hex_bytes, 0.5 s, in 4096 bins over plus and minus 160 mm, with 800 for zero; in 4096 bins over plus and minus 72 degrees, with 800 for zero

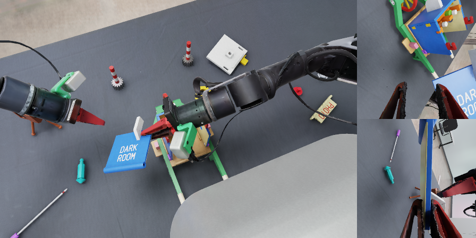R -65 525 201, -90 37 -25, -43 -86 29, 5. L -191 538 230, 67 74 1, 71 -64 -29, 29. Camera 783, 0 91 41, 100 0 0

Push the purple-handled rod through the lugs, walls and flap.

898B2066175D8126FAFFF3552F57BA7079829EF940
